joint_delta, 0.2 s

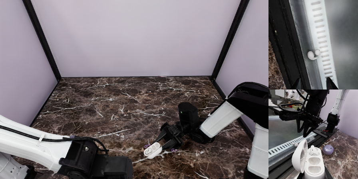R joints 47 107 31 59 -81 -31, 117 -64 119, -55 84 -4, 81 54 24, 24. L joints -94 91 59 -46 4 6, -33 86 71, -9 -21 -97, -98 19 5, 39. Camera -179 13 651, 77 0 -64, 0 -100 -1

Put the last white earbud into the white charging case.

R500500500500501500476 L462459436605428367501
